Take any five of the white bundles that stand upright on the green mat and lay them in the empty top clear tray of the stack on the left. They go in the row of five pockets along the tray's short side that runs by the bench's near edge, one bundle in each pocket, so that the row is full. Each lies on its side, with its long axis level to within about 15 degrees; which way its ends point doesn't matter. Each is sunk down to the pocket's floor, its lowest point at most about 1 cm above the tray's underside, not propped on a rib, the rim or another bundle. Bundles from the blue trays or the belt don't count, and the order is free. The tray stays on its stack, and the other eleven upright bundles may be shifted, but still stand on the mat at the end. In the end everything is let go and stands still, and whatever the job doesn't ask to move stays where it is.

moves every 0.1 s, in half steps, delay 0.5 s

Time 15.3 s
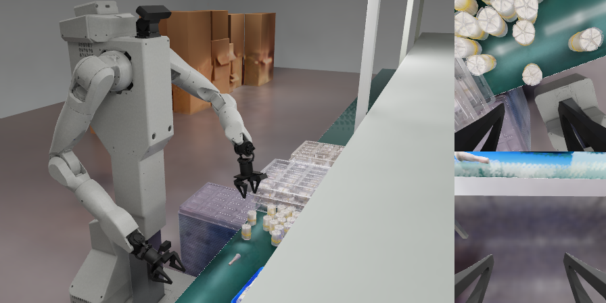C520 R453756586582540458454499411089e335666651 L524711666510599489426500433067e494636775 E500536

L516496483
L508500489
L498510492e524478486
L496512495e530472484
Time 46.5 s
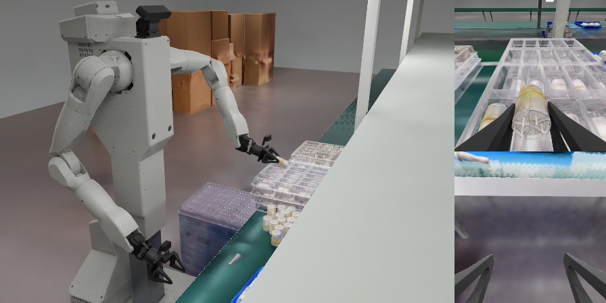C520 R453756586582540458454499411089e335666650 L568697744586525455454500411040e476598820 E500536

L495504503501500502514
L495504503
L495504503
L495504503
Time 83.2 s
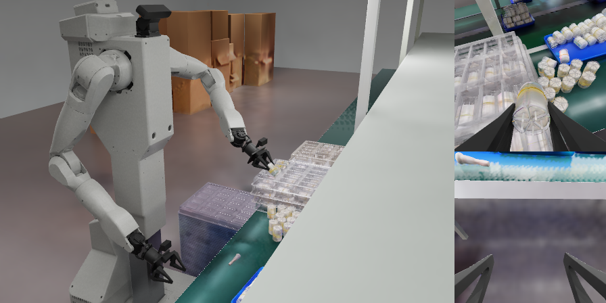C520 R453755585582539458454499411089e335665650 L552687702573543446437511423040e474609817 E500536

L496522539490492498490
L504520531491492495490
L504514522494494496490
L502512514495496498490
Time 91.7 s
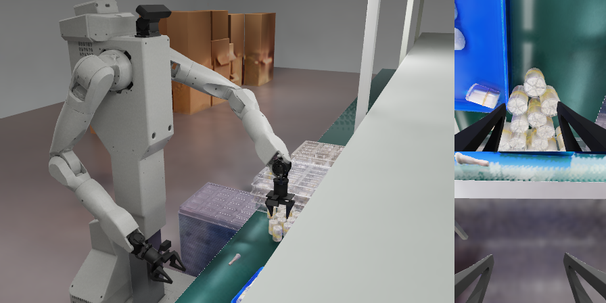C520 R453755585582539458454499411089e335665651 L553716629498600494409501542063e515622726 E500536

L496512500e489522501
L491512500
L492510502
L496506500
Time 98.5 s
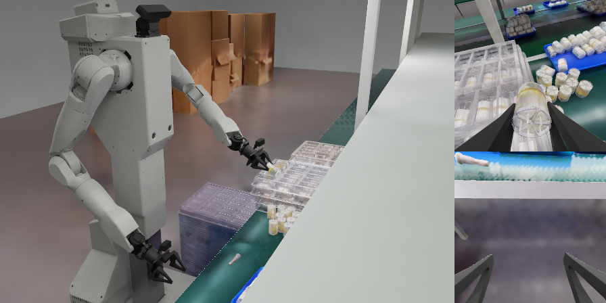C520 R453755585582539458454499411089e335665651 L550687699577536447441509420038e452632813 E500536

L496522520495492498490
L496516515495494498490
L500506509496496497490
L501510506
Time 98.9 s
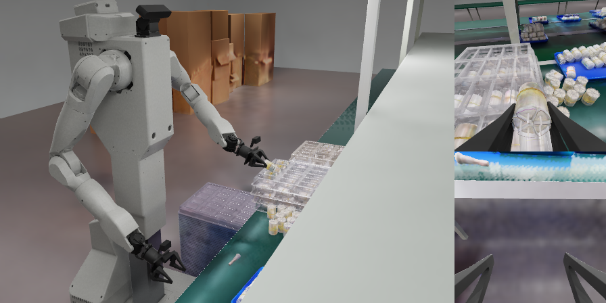C520 R453755585582539458454499411089e335665651 L549686705582529451449502414038e446632815 E500536

L501514502
L500516500
L499512498
L498504496
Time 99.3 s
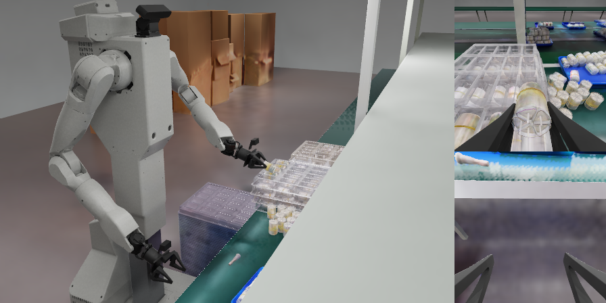C520 R453755585582539458454499411089e335665651 L548690708585526454453499412038e443634814 E500536

L503498496e494508496
L503496496e494508496
hold
hold
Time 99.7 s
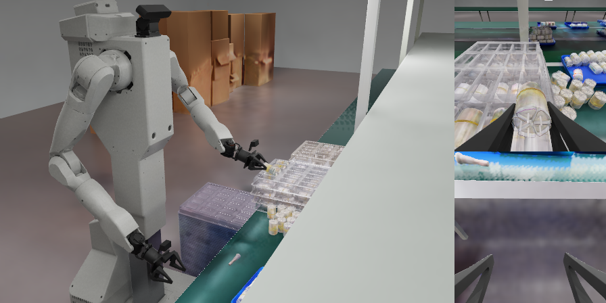C520 R453755585582539458454499411089e335665651 L548693709585527455454499411038e442635813 E500536

hold
L498510501
L494520501
L496526500
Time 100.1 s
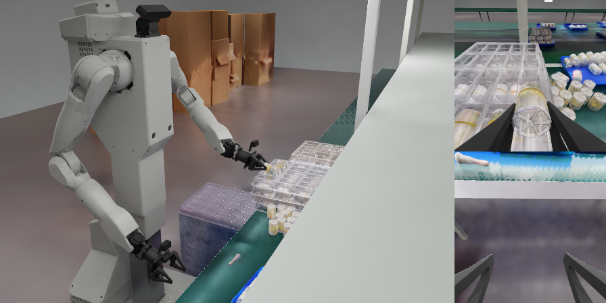C520 R453755585582539458454499411089e335665651 L549692709586526455454499411038e441636813 E500536

L496528497
L499522498
L504508498
L504506498
L503508496
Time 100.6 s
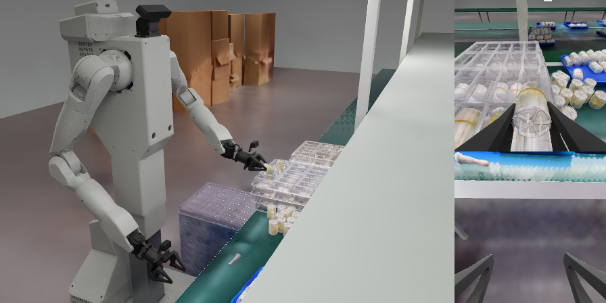C520 R453755585582539458454499411089e335665651 L548695709585526455453500412038e440636812 E500536

L503514496
L500510496
L501506497
L504506498
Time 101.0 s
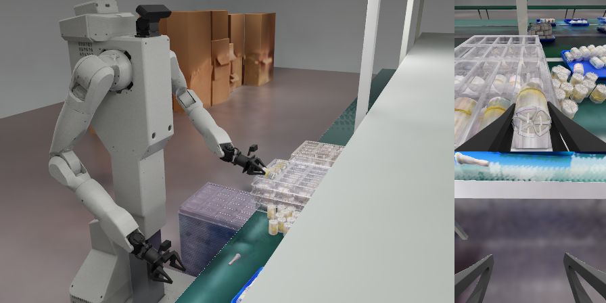C520 R453755585582539458454499411089e335665651 L547698709585527455453500412038e439638811 E500536

L504506498497500499520
L503504496498500501520
L502504499500500500515
L502504504
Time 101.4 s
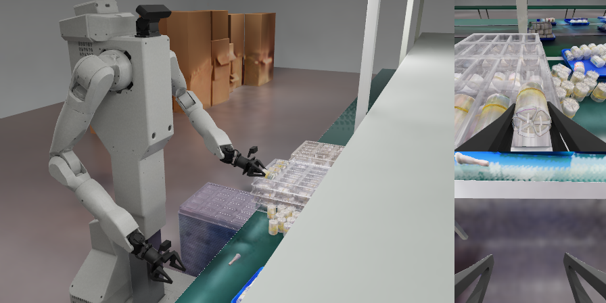C520 R453755585582539458454499411089e335665651 L547700709585527455453500412038e439639810 E500536

L501504502
L501506502
L502504504
L501504502
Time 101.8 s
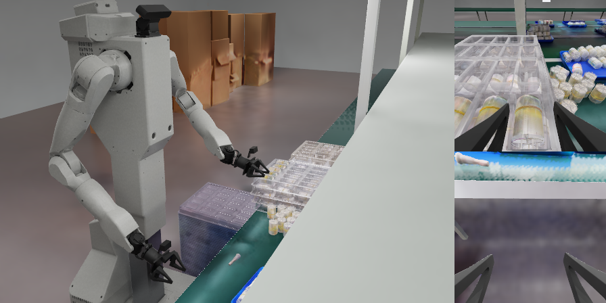C520 R453755585582539458454499411089e335665651 L547700708585525454452499412057e439640810 E500536

L501504502
L501504502
L501504502
L501504502
L501504502
L501504502
hold
L501504502
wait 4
L499494503
L497484504
L494466505501500502500
L488448503
L477434522504504509500
L472438540508502516500
L473456533508504512500
L472468529508506512505
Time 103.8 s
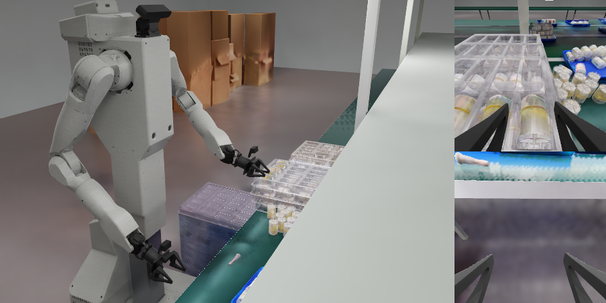C520 R453755585582539458454499411089e335665651 L548699710586527456455500411057e440637812 E500536

L471480523504506514505
L464464541509506520500e519396549
L461452558514504524500e519366553
L449442575515504533500e454392553
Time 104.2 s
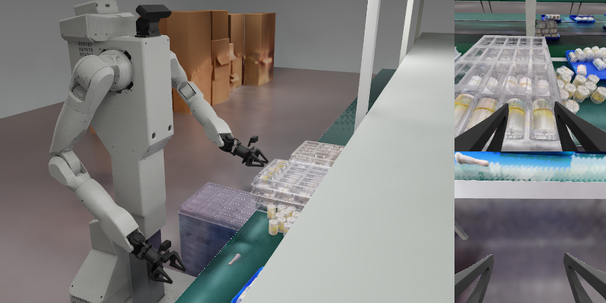C520 R453755585582539458454499411089e335665651 L546687718584534459456500410057e442625820 E500536

L449456560514504529500e454416542
L453464547509504524500e456432534
L456472534508504521500e465444528
L462478523506504517500e473456522
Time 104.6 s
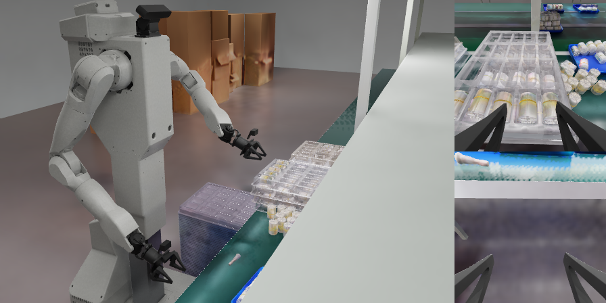C520 R453755585582539458454499411089e335665651 L544683725581542460456500410061e444612827 E500536

L467488509503506512500e480470514
L473496499501506506500e488482508
L479502492
L485502487
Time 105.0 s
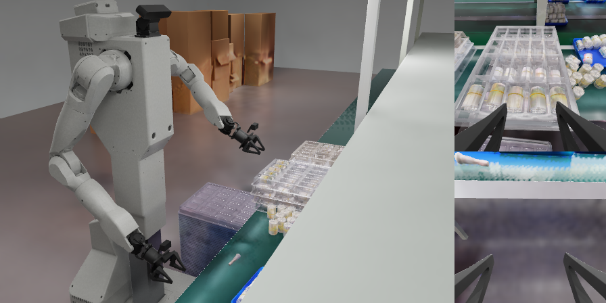C520 R453755585582539458454499411089e335665651 L542679732578550463457501410061e441605831 E500536

L491496486
L493494486
L492494484
L495496489
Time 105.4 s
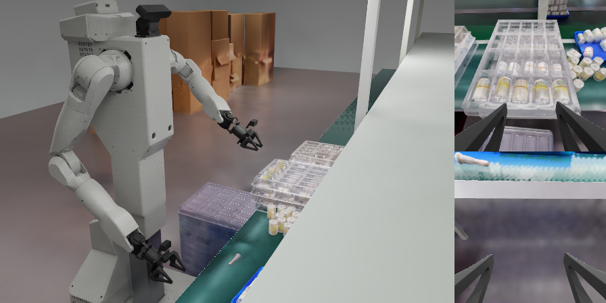C520 R453755585582539458454499411089e335665651 L539678735575555464456501410061e439601832 E500536

L497498495
hold
hold
hold
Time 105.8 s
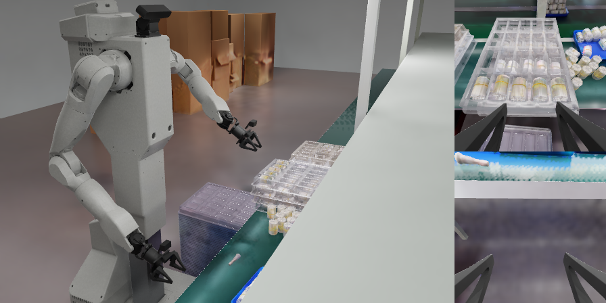C520 R453755585582539458454499411089e335665651 L538677734575555463455500411061e438601833 E500536

hold
hold
hold
hold
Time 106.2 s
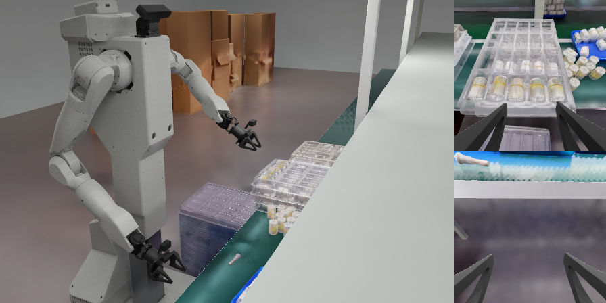C520 R453755585582539458454499411089e335665651 L538677733575555462455500411061e438601833 E500536

hold
hold
hold
hold
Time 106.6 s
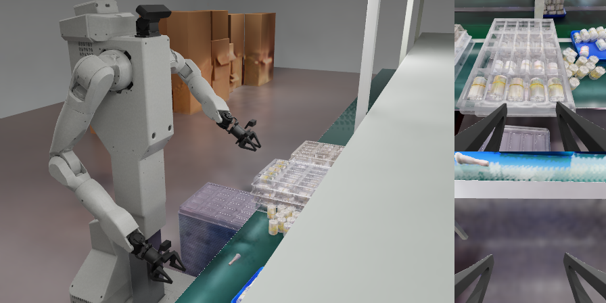C520 R453755585582539458454499411089e335665651 L538677733575555462455499411061e438601833 E500536

hold
hold
hold
hold
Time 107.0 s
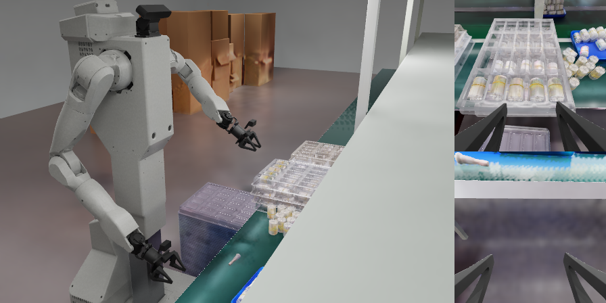C520 R453755585582539458454499411089e335665651 L538677733575555462455500411061e438601833 E500536

done
